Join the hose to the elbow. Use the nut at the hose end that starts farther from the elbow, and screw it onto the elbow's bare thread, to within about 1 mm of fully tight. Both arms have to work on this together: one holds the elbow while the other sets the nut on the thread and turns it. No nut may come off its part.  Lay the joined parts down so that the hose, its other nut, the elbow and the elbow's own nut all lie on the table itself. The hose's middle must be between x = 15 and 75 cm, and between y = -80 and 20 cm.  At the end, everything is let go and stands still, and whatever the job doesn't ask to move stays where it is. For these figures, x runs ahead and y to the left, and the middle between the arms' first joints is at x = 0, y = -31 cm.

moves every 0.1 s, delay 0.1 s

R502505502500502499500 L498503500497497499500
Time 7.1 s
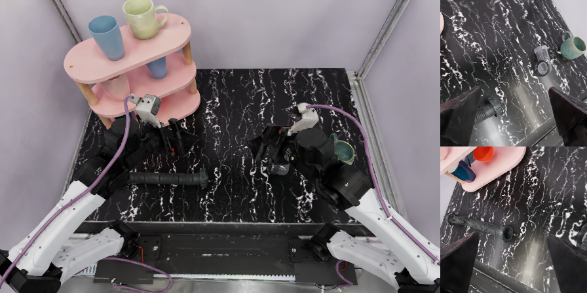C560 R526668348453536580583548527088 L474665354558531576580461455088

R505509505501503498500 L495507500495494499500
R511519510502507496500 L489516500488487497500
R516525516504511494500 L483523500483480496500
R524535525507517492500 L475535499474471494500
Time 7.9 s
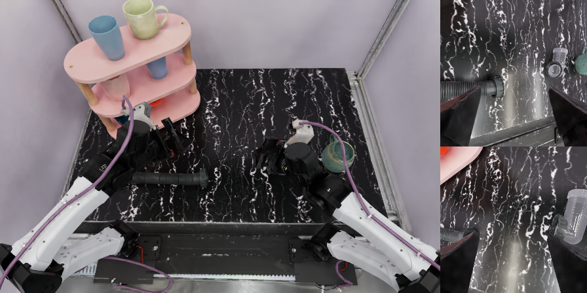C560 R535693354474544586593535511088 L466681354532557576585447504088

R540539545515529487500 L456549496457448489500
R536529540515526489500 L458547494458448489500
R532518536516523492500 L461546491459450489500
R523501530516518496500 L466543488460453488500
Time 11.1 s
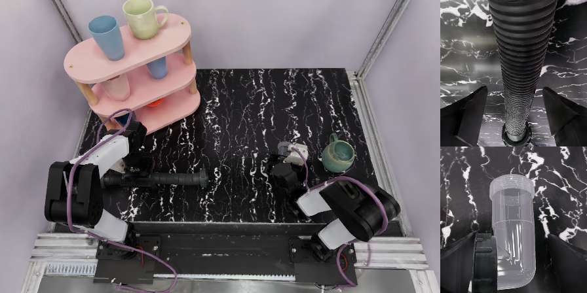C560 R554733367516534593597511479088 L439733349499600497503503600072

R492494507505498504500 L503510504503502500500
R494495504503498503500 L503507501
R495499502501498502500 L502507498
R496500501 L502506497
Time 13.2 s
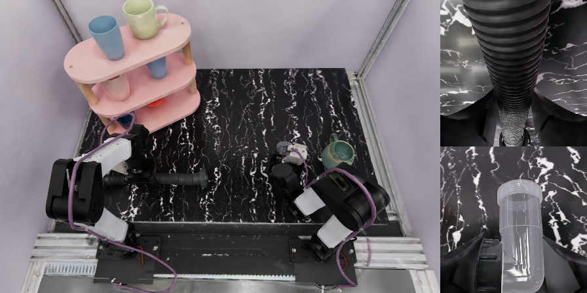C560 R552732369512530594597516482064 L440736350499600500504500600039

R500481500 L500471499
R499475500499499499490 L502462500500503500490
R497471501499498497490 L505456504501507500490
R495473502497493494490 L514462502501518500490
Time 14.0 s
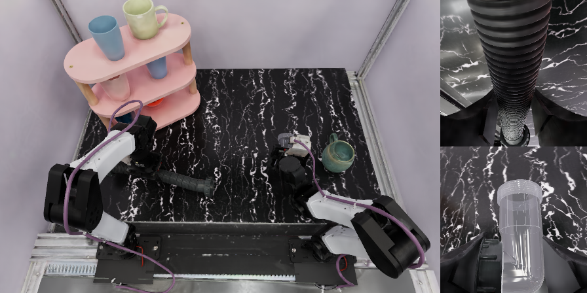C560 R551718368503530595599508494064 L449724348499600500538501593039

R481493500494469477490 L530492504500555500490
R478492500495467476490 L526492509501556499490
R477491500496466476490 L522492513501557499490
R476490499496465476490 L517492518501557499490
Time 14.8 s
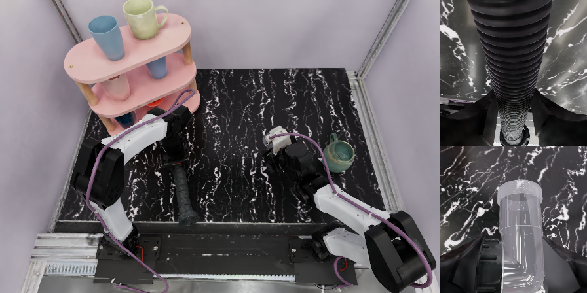C560 R544715367467546582581470550064 L463724354499600499599501511039

R477492497505464482490 L497492528501561499490
R478494497510464485490 L493492526501561500490
R477495497513464487490 L491492524501561500490
R477494498517463490490 L490492520501561500490
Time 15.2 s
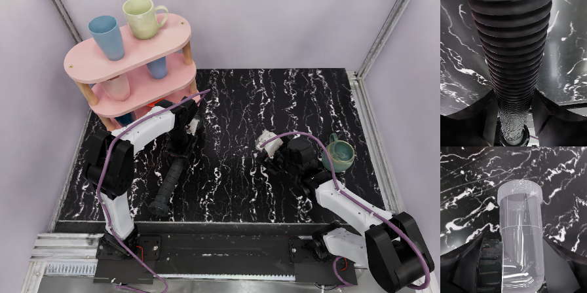C560 R540715366450550571556456570064 L462724360500600499590500457039

R476495498519463491490 L490493518501562500490
R476496498521462493490 L491493513501562500490
R474496497521461494490 L492493510501562500490
R474494496522461495490 L494494503501560500490
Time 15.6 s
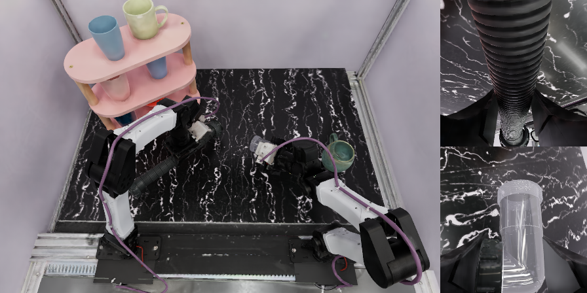C560 R537716367436546561532443576064 L459724363500600498559499420039

R474492495523461495490 L495496497501558500490
R474492494523461496490 L497500498503547498490
R475491494523461496490 L501504503505538497490
R477489495521465497490 L503512509506524496490
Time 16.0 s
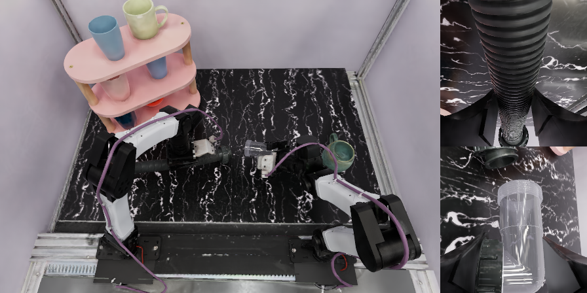C560 R533717366422543545503430572064 L456727358497600494513494401039

R478485497520468498490 L504519511506515497490
R482487495515475499490 L505518513506508497490
R485492493509480500490 L506515513506505497490
R489495493504486501490 L505510512505503498490
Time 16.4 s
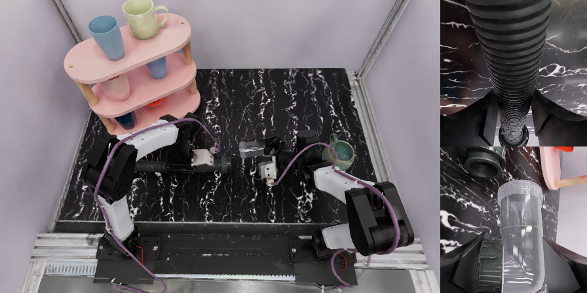C560 R528715367414540531482418555064 L456734358498600496498496400039

R491496494501490502490 L504507510503502499490
R493496496499493502490 L503504508
R494496496499495502490 L503502507
R494496497498496503490 L502501506
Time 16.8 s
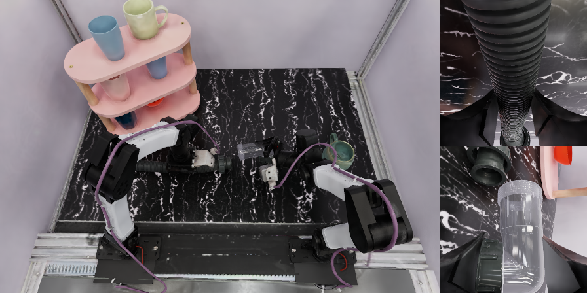C560 R527715366412540527479417552064 L456735359499600497497497400039

R494496497498496503490 L502501506
R495496498498496503490 L502500506
R497497499498497502490 L502499505
R498499498 L502499505
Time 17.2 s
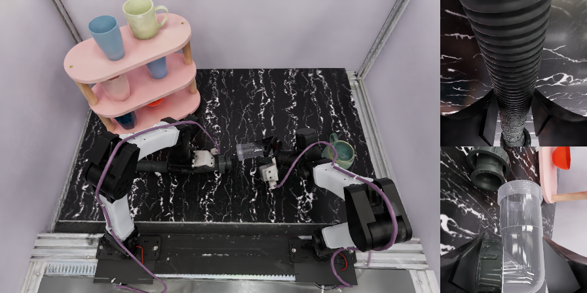C560 R526714366411538524479417552064 L456736359499600497496497400039

L502499505
R500501499 L502499504
R501501499 L501499503
hold
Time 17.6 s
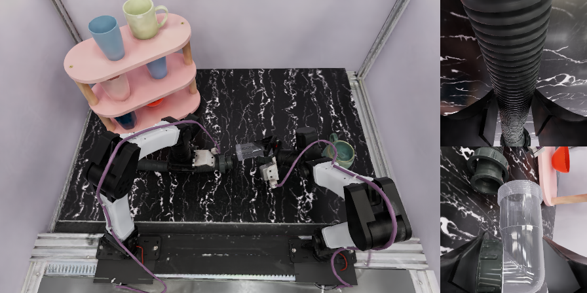C560 R526714365410538523479418553064 L457736360499600498496498400039

hold
hold
L501499501501500499532
L500498500501500499532
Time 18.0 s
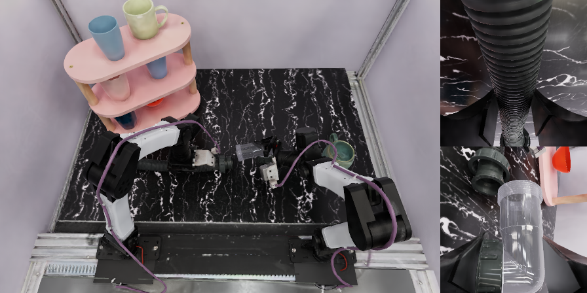C560 R526714365410538523479418553064 L457736361499600498496498400039

L502493500500500498530
L504488498499500497500
L511474498499499493500
L517461496499499489500
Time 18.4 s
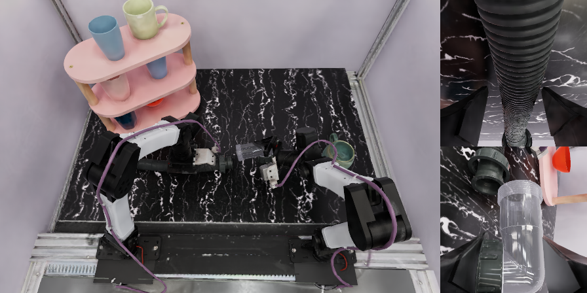C560 R526714365410538523479418553064 L458735363500600501495501400070

L527455493498499481517
L535453490498498474517
L547463489497496465513
L555473490497494458500
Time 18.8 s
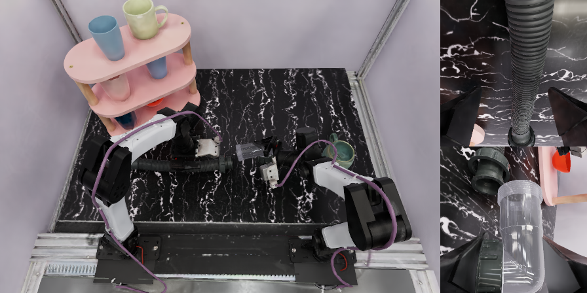C560 R526714365410538523479418553064 L466724364518598502495503400087

L562481492496493453500
L567485495497492449500
L566484498498492449500
L567480503500493449500
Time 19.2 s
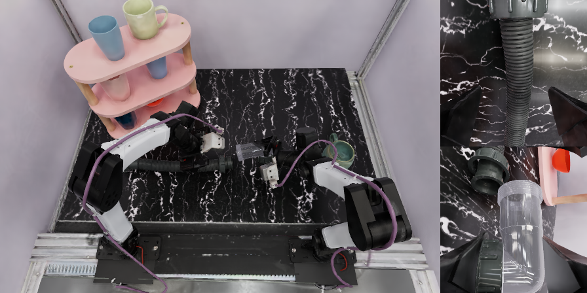C560 R526714365410538523479418553064 L482723361554584502503500400087

L557476505501494457500
L547473507502496464500
L532473505503498474500
L520476502502500482500
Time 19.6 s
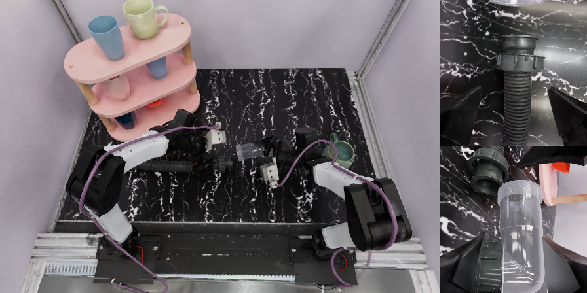C560 R526714365410538523479418553064 L494722363576564508511499401087

L512481498501501488500
L508484496500502491500
L505486494500502492500
L504487494500502493500
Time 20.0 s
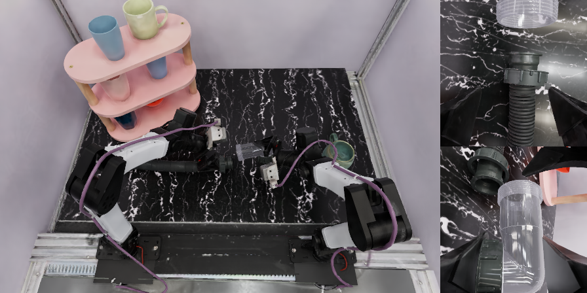C560 R526714365410538523479418553064 L496720364580560509511500401087

L503489494500501494500
L502493496500501496500
L501497498
hold
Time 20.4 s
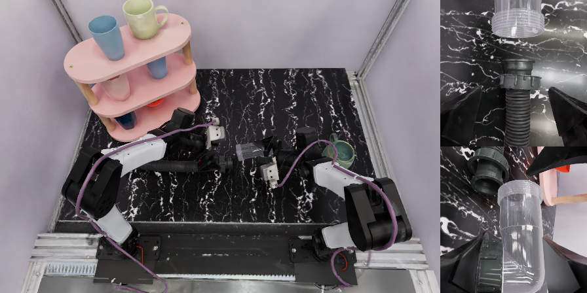C560 R526714365410538523479418553064 L497717363583555508510500400087

L499503499
L498503500
L498503500
L499503500
L499503500
L499503500
L499502500
L499502500
L499502500
L501504500499501503500
L504507499499503504500
L507515498499505507500
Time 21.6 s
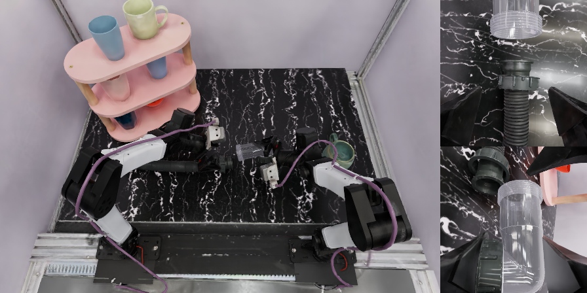C560 R526714365410538523479418553064 L497717362583555507509499400087

L511522499500507508500
L511530500501506507500
L508535501501505506500
L503532504502502504500
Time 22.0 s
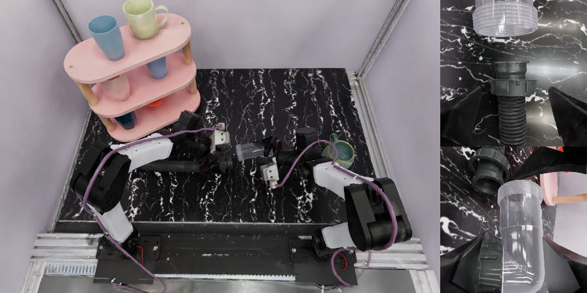C560 R526714365410538523479418553064 L499723360581559501504496400087

L502528505503501503500
L502521504504501502500
L503515504504501501500
L503510504504501501500
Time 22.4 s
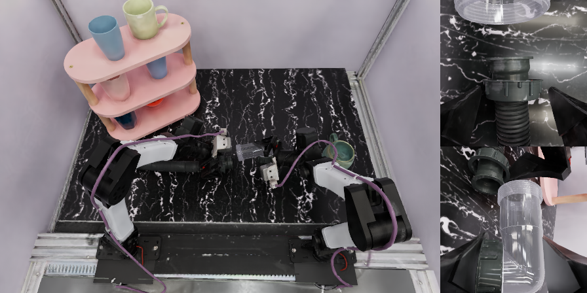C560 R526714365410538523479418553064 L499731361579561500503496400087

L503508504503501501500
L502507503
L502507502
L501507501
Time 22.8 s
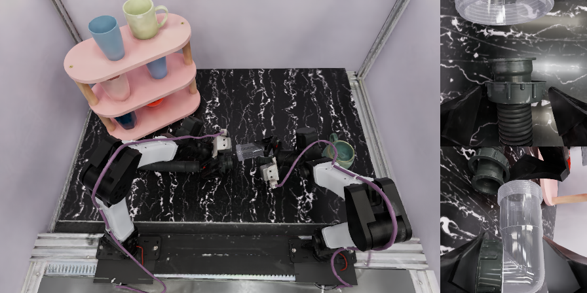C560 R526714365410538523479418553064 L500731361580560501503497400087

L501507501
L501506501
L501504501
L501501501501500501460
L500499502501500500460
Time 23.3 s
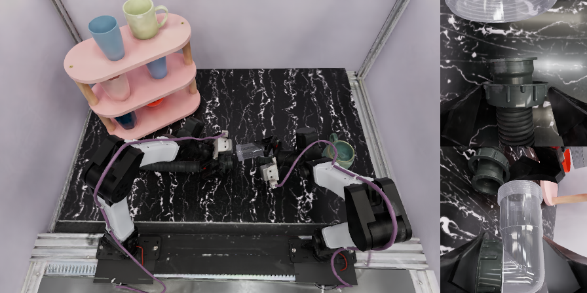C560 R526714365410538523479418553064 L500733361579562500502498400077

L500499501500500500460
L500498501500500500460
L500499501500500500460
L500499501500500500460
